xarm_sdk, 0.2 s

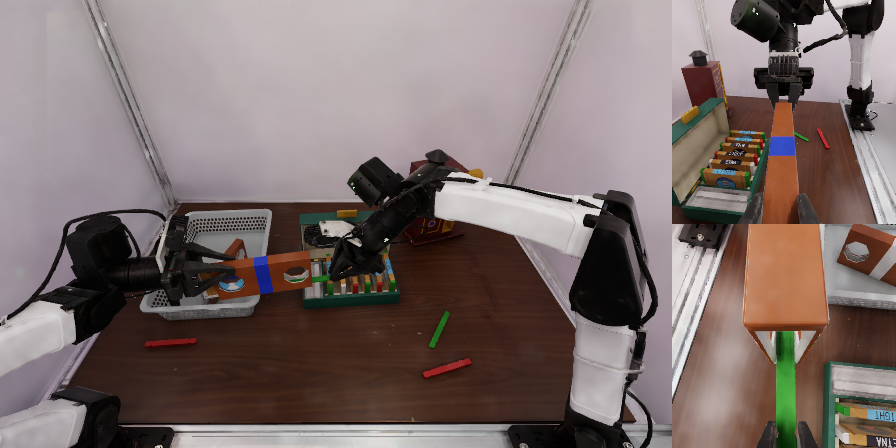R 238 10 197, -12 64 -76, 98 18 0, 11. L 204 197 253, 18 -98 -5, -98 -18 0, 21. Camera -176 10 659, 77 0 -63, 0 -100 0
right.set_servo_cartesian([238.4, 10.3, 197.1, -179.6, -40.6, 100.0])
right.set_gripper_position(97)
left.set_servo_cartesian([204.3, 197.0, 253.0, -178.0, -86.9, -81.7])
left.set_gripper_position(189)

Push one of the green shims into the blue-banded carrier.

right.set_servo_cartesian([239.1, 21.9, 197.1, -180.1, -40.9, 100.0])
right.set_gripper_position(0)
left.set_servo_cartesian([204.3, 197.0, 253.1, -177.9, -86.9, -81.8])
left.set_gripper_position(0)
